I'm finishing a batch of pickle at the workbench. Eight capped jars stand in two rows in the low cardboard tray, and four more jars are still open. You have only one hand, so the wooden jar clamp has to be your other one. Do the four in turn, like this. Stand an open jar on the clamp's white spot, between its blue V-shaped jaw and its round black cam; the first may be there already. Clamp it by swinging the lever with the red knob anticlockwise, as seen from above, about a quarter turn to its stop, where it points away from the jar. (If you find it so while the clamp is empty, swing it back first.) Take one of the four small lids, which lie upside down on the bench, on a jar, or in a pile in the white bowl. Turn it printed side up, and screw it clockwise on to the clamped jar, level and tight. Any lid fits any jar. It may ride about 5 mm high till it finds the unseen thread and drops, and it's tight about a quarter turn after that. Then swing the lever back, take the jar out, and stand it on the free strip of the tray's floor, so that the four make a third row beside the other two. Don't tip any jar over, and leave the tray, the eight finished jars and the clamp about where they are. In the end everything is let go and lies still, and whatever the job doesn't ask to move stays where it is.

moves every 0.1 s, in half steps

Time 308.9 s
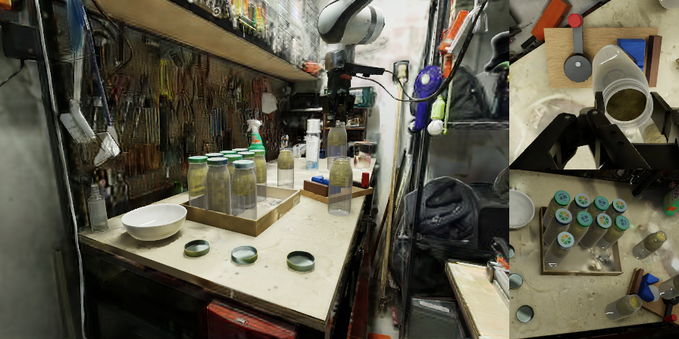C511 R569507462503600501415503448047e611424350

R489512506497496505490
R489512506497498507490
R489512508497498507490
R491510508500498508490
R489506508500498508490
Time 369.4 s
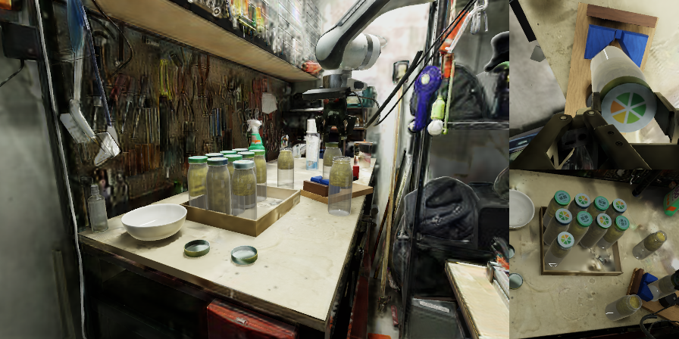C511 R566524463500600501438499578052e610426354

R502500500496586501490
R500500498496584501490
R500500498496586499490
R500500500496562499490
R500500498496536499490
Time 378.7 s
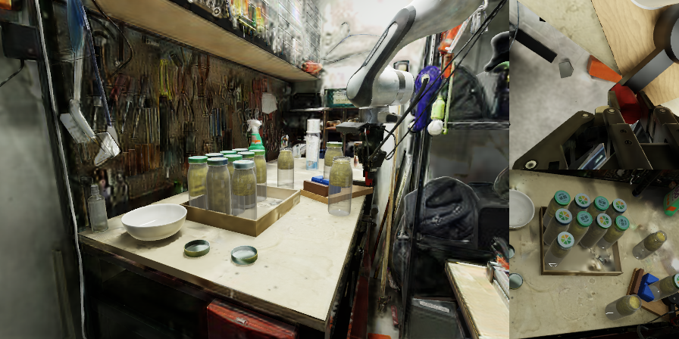C511 R596550460499600500490500599023e612427356

R473506471502562498490
R472504473500560500490
R468504476500560500490
R467504478500560500490
R476504485500544500490
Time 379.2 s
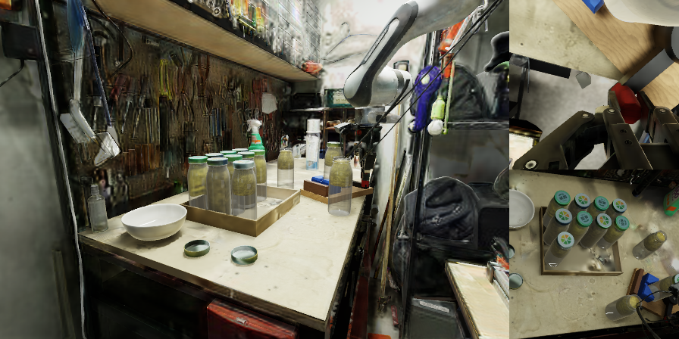C511 R592550456500600500522500598023e612426354

R486506491502528500490
R486504491500518500530
R486504491500514500530
R495504495498500500530
R507500505500482502523
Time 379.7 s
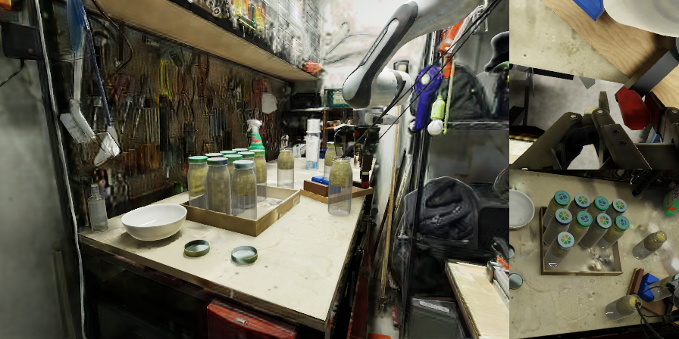C511 R590551454501600500528500596044e612425353

R513466512500482502514
R515436513500486502506
R510436510500492502500
R507446505498494500500
R506464501
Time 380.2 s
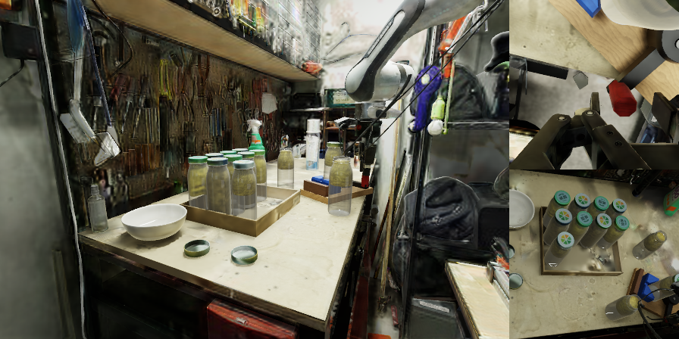C511 R591545456500600502523498597054e614424351

R508478498496496499500
R508484500
R508486500496498499500
R506486501
R503486504
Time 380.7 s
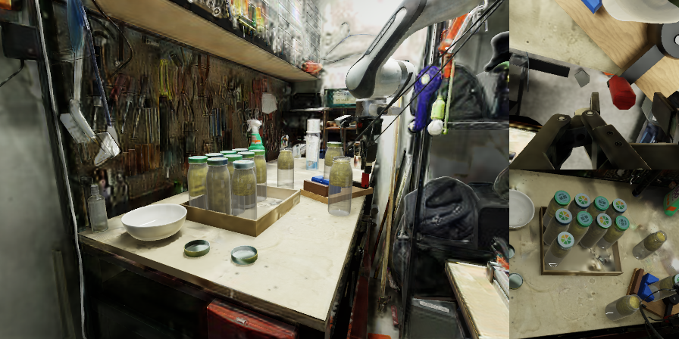C511 R592544456500600501522499597054e615424351

R500492502
R498496500
hold
hold
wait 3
R496462501500490500500
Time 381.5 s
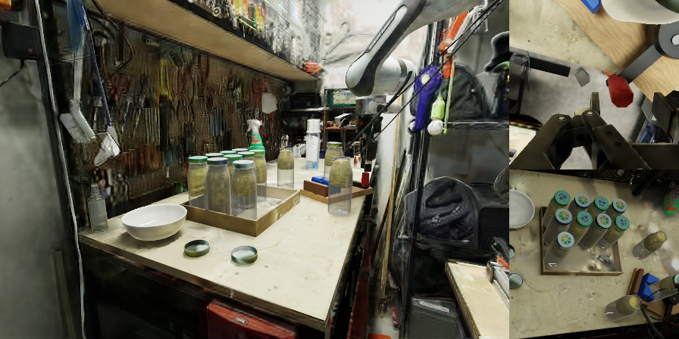C511 R592542456500600500521500598054e615424350

R490422502500482500500
R473394508500470500500
R458380513500462502500
R440392517500458502500
R429410521500454500500
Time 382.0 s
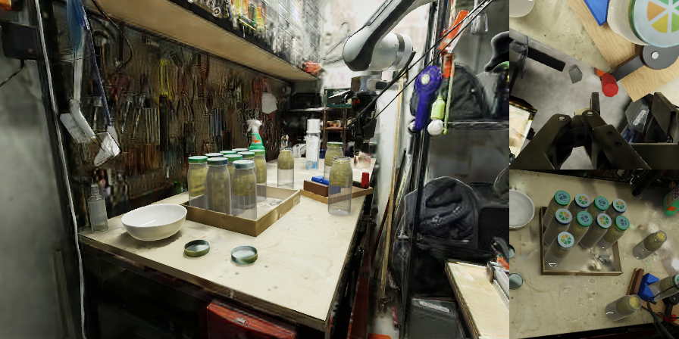C511 R586524457499600500501500600054e618422347

R421428525500452498534
R416440528500452498534
R419460531500454498531
R423478534500456498522
R435508532498462498514
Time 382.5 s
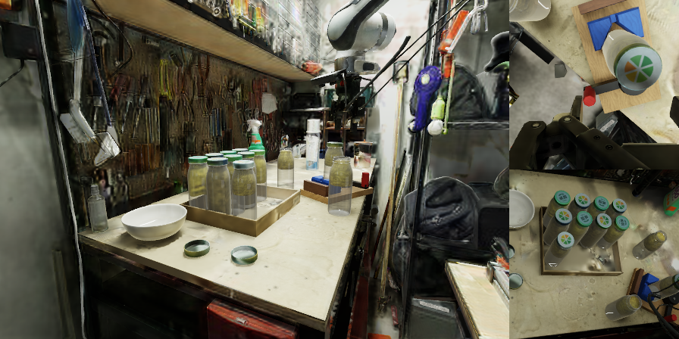C511 R574512460500600501472499596085e614423348

R445530528498470498505
R459546521496478501500
R469552517496486503500
R475548516499492504500
R477542517501494504500
